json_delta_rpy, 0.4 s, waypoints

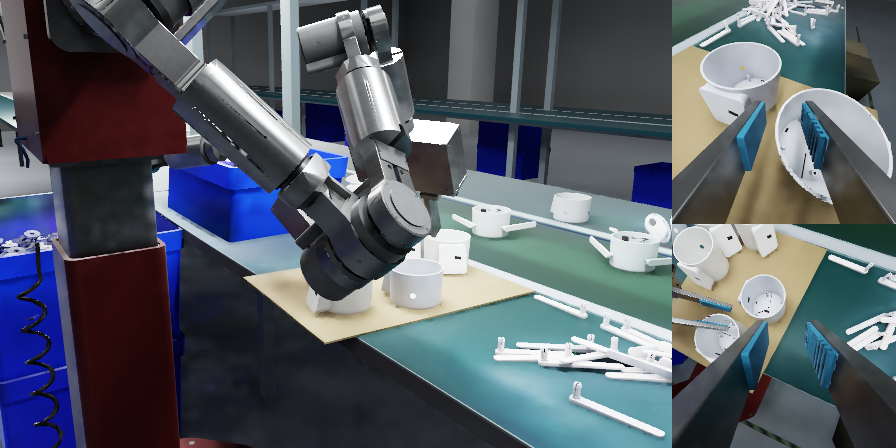R 379 -259 164, 44 24 -87, 42 -91 -4, 32. L 372 -126 66, 24 -77 -59, -94 -34 6, 31. Camera -183 -924 389, 51 82 -25, 85 -53 0

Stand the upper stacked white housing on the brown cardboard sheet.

{"right": {"position": {"x": 0.0, "y": 0.2, "z": 0.0}}, "left": {"position": {"x": -0.1, "y": 0.6, "z": 51.3}, "rotation": {"roll": 0.0, "pitch": -0.1, "yaw": -0.1}}}
